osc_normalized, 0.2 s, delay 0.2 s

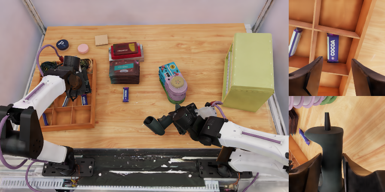R 186 -114 82, 70 16 -70, -58 -44 -68, 35. L 302 278 81, 45 10 -89, 27 -96 3, 49. Camera -187 -27 936, 48 3 -88, 1 -100 -3

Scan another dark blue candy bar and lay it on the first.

[0.000, 0.000, 0.000, 0.000, 0.000, 0.000, 1.00, -0.003, 0.028, -0.010, -0.007, 0.003, 0.016, -0.12]
